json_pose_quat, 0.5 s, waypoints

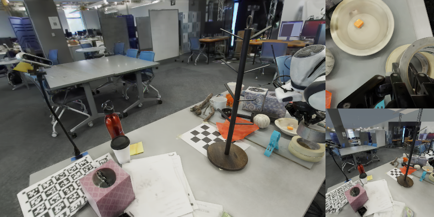R 510 -330 137, -12 -42 -90, -97 25 1, 17. Camera 441 472 539, 70 -55 -46, -64 -77 -6
{"arm": {"position": [0.510, -0.330, 0.137], "rotation": [0.182, 0.597, -0.770, 0.133], "gripper": 0.017}}

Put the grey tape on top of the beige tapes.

{"arm": {"position": [0.512, -0.334, 0.107], "rotation": [0.178, 0.619, -0.750, 0.151], "gripper": 0.000}}
